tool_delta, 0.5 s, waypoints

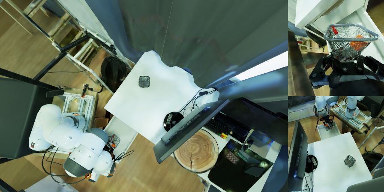R -321 1209 -234, 14 76 63, 61 43 -67, 75. Camera 1143, 0 99 16, 100 0 0

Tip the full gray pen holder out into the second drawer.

R450534560504484522459
